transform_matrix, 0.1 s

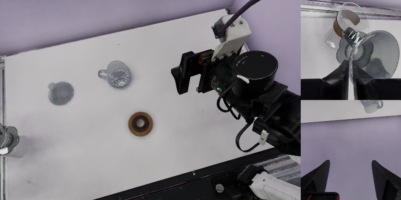R 340 -160 359, 90 21 -39, -15 97 17, 89. L 285 444 217, 35 60 -72, 90 1 44, 5. Camera 138 -3 781, 31 -8 -95, -25 -97 0
right matrix: -0.417 -0.151 0.896 0.340 0.093 0.974 0.208 -0.160 -0.904 0.170 -0.392 0.359; gripper: 0.089
left matrix: -0.273 0.897 0.348 0.285 0.801 0.012 0.598 0.444 0.532 0.442 -0.722 0.217; gripper: 0.005

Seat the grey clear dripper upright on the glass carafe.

right matrix: -0.417 -0.151 0.896 0.340 0.094 0.974 0.208 -0.160 -0.904 0.171 -0.391 0.360
left matrix: -0.258 0.908 0.330 0.283 0.807 0.015 0.591 0.442 0.532 0.419 -0.736 0.195; gripper: 0.000
